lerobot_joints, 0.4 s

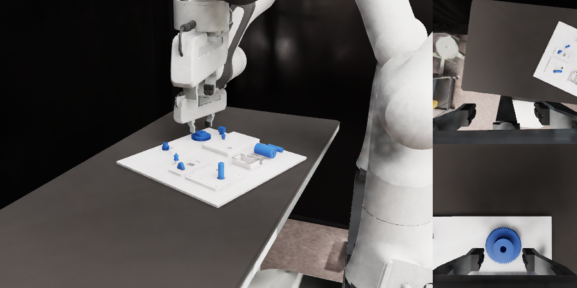R joints -8 30 1 -126 -2 156 64, 544 -313 45, 0 0 -100, -41 -91 0, 52. L joints 1 -38 0 -157 1 120 44, 335 261 316, 1 1 -100, 4 -100 -1, 78. Camera 75 988 530, 29 -89 -37, -95 -31 0
{"right_j1.pos": -8.3, "right_j2.pos": 30.2, "right_j3.pos": 1.5, "right_j4.pos": -126.3, "right_j5.pos": -2.1, "right_j6.pos": 156.4, "right_j7.pos": 64.3, "right_grip.pos": 67, "left_j1.pos": 1.1, "left_j2.pos": -38.0, "left_j3.pos": 0.4, "left_j4.pos": -157.4, "left_j5.pos": 0.8, "left_j6.pos": 119.9, "left_j7.pos": 44.0, "left_grip.pos": 100}

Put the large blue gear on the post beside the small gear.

{"right_j1.pos": -8.3, "right_j2.pos": 31.8, "right_j3.pos": 1.4, "right_j4.pos": -125.8, "right_j5.pos": -2.1, "right_j6.pos": 157.6, "right_j7.pos": 64.2, "right_grip.pos": 66, "left_j1.pos": 1.1, "left_j2.pos": -38.0, "left_j3.pos": 0.4, "left_j4.pos": -157.4, "left_j5.pos": 0.8, "left_j6.pos": 119.9, "left_j7.pos": 44.0, "left_grip.pos": 100}
